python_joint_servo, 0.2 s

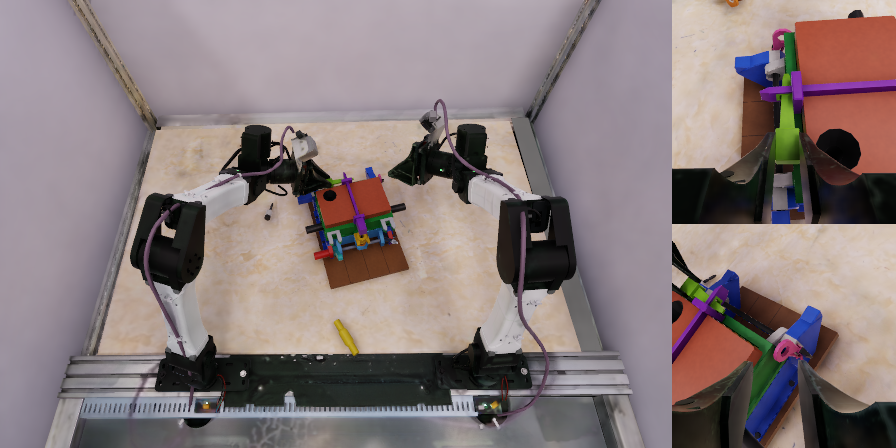R joints 4 106 66 12 -52 1, 452 -141 142, 50 82 -28, 72 -57 -39, 33. L joints -17 112 73 9 57 27, 428 29 134, 20 -94 -27, -98 -20 0, 18. Camera -159 -17 945, 49 3 -87, 0 -100 -3
right.servo_j([0.067, 1.846, 1.145, 0.214, -0.908, 0.019])
right.gripper.move(0.033)
left.servo_j([-0.304, 1.961, 1.282, 0.156, 1.001, 0.465])
left.gripper.move(0.018)

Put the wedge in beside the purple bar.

right.gripper.move(0.034)
left.servo_j([-0.331, 1.974, 1.302, 0.170, 0.970, 0.437])
left.gripper.move(0.014)
